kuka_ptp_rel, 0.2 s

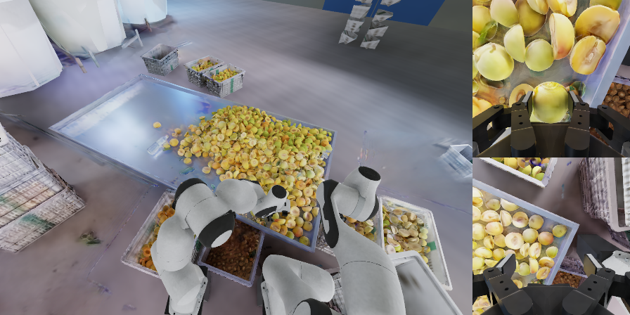R joints -12 -44 -20 -151 -14 108 22, 268 -424 717, 0 1 -100, -100 -2 0, 85. L joints -47 15 -3 -134 12 153 -12, 350 -177 484, 11 -1 -99, -99 6 -11, 43. Camera -123 6 1545, 64 3 -76, 7 -100 2

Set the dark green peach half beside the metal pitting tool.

L: PTP_REL {A1 0.08, A2 0.00, A3 0.09, A4 -0.07, A5 0.02, A6 0.12, A7 0.12}
L: GRIP(43.7)
